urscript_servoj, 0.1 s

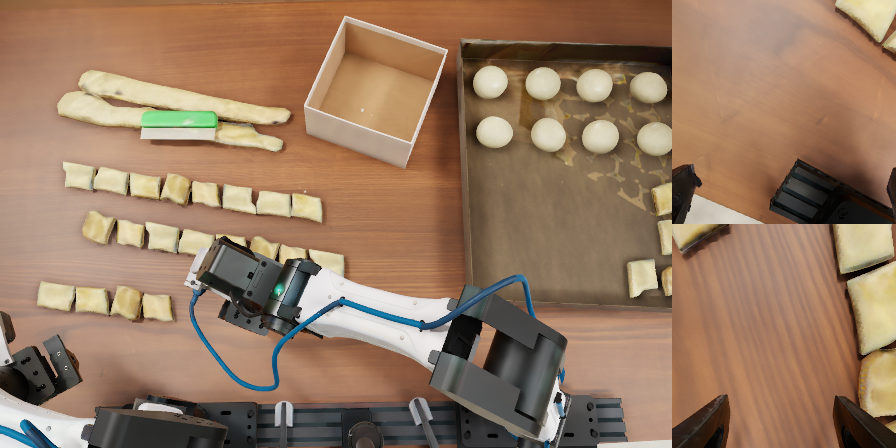R joints 66 113 75 -26 -1 -3, 192 169 61, 16 40 -90, 93 -37 0, 53. L joints 77 66 49 -66 8 46, 67 433 128, 17 8 -98, 50 -87 1, 94. Camera 38 27 919, 29 0 -96, -2 -100 -1
servoj([1.1460, 1.9741, 1.3152, -0.4576, -0.0138, -0.0605]) # right
rq_move(112) # right
servoj([1.3399, 1.1500, 0.8569, -1.1473, 0.1377, 0.8089]) # left
rq_move(0) # left

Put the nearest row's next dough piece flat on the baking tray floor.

servoj([1.1891, 2.1054, 1.5255, -0.5000, -0.0305, -0.1002]) # right
rq_move(108) # right
